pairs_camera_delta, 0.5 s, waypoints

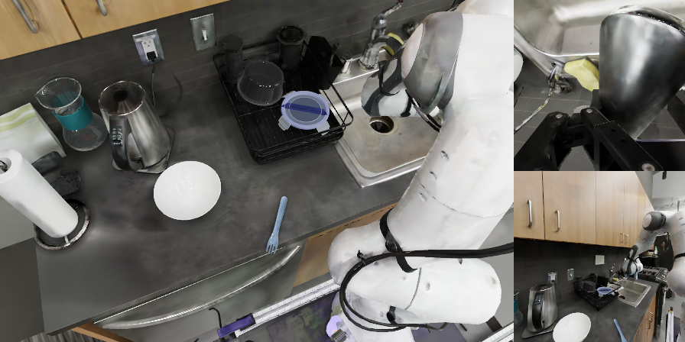R 410 -308 1071, 16 -19 97, -97 15 19, 63. Camera 1070, -1 -51 -86

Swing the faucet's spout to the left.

position x=-90 y=+5 z=-1 rotation rx=+1.4 ry=-6.9 rz=+13.2 grip=-1
